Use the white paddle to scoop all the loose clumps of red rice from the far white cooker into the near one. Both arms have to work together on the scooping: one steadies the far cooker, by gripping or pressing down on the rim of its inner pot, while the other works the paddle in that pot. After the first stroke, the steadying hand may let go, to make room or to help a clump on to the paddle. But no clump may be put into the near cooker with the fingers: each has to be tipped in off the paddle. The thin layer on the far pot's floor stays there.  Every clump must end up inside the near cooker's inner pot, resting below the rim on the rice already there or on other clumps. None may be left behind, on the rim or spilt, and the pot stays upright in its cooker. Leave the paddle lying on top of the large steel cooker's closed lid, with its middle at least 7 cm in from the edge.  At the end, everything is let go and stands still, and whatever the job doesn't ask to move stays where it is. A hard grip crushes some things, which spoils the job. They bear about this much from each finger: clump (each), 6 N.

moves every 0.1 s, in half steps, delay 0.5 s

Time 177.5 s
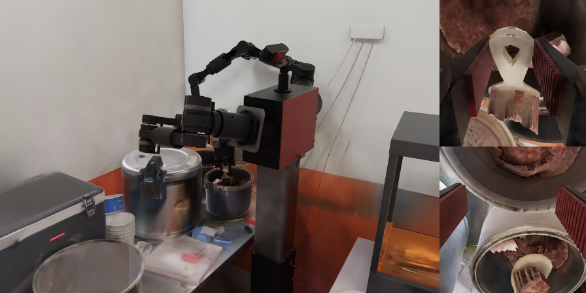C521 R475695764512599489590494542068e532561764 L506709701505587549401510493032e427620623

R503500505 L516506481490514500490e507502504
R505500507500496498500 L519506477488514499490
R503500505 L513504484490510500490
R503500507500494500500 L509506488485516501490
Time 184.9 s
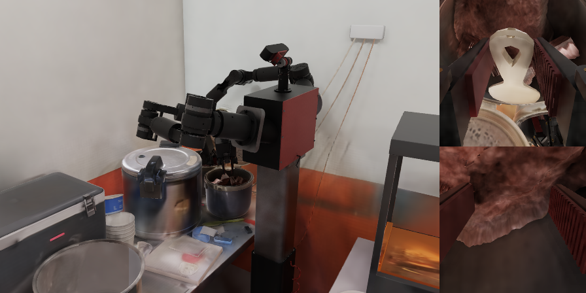C521 R494740781532595505528485595059e522597763 L507706699506588546401509496032e428608626

R500508498 L485508515508492502490
R500508500 L485508515508492502490
R500506500 L484508517508490502490
R500506500 L486508518508490502490e507532495
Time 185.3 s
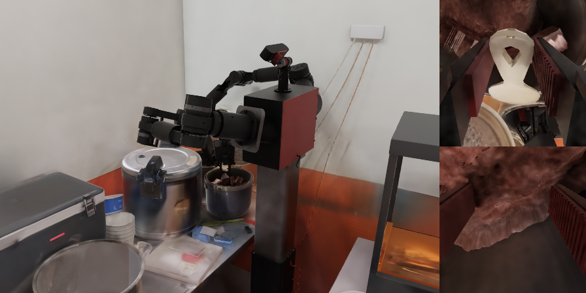C521 R495742782532595505528485595059e522598763 L504707703502586552401509489032e428613625

R500506500 L488506516508492502490e506534493
R500506498 L490508510506492499490
R500506498 L489506512506492499490
L492506509504494501490
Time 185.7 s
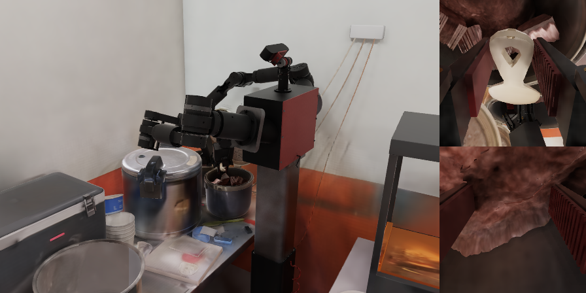C521 R495743782532595506528485595059e522600763 L501708707497582557402509482032e429617625

R500504500 L494504507504496503490
L494504509504496501490
R500502500 L492504509504496501490
R500504500 L492504507504496501490
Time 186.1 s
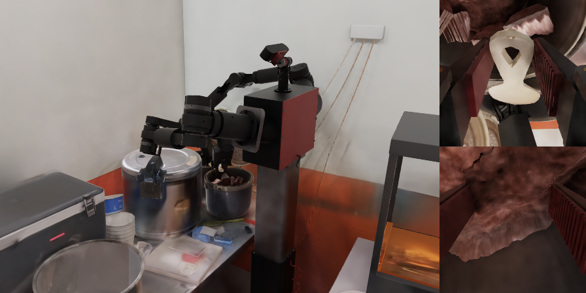C521 R495744782532595506528485595059e522601763 L498710710493579561403509476032e430622624

R498504500 L494504507502496500490
L494504507502496500490
R500502498 L495502505e503520495
L495502503502498500490e504520493
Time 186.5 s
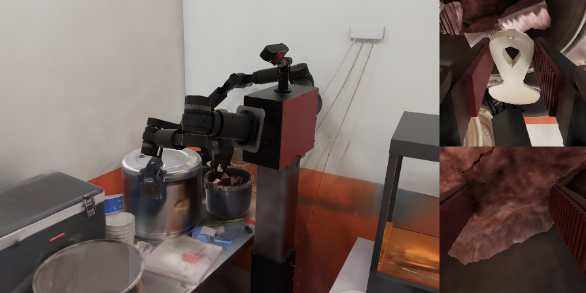C521 R495745782532595506528485595059e522602763 L496710712490577563404509473032e432624624

R500502500 L497502504502496500490
L497502505
L497502504502498500490
R500502500 L497502504
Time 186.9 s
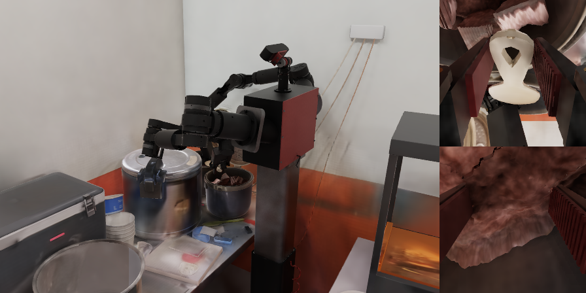C521 R495745782532595506528485595059e522602763 L495711713488576564405509471032e433626624

L497502504502498500490
R500502500 L497502504
R500502500 L497502504502498500490
L497502504
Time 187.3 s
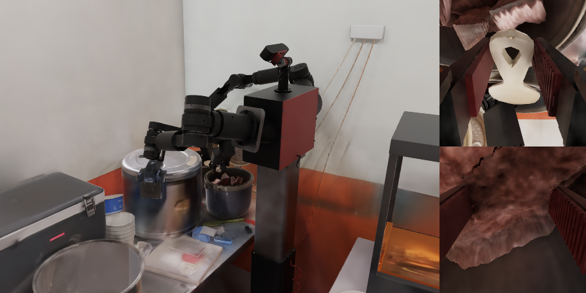C521 R495746782532595506528485595059e522602763 L494711714486575565405510469032e433628624

R500502500 L497502504502498500490
L497502504
R500502500 L497502504502498500490
L497502504
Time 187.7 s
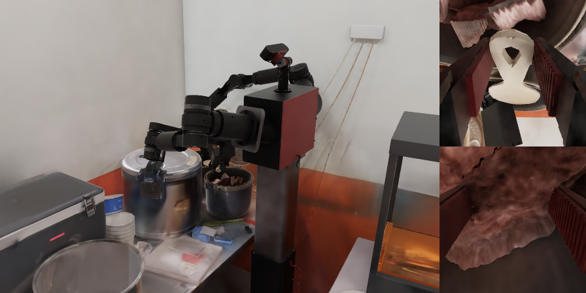C521 R495746782532595506528485595059e522603763 L493711715485574566406510468032e433629623

hold
hold
hold
hold
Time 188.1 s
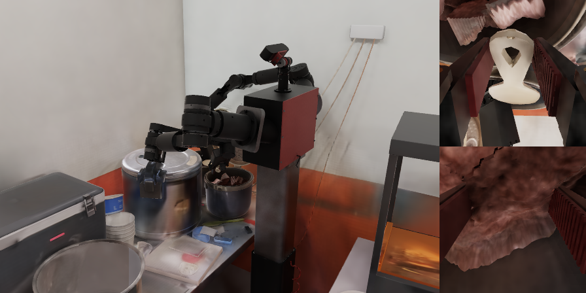C521 R495746782532595506528485595059e522603763 L493712715484573566406510466032e434629623

R501502496
R502500492498500500500
R502500490496500499500
R502500492496502499500
R502500492
R499498494496500499500
R499498494
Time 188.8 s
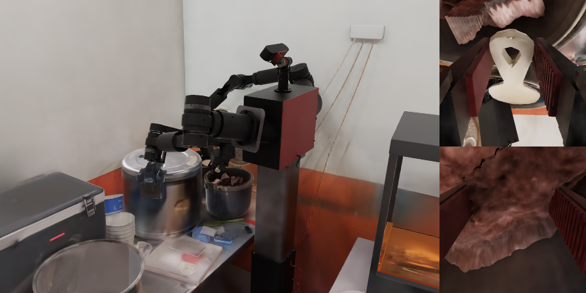C521 R495746782532595506528485595059e522603763 L492712716484573567407510466032e434630623

R501500496
R501500494498502500500
R501500494
R501500494496500499500
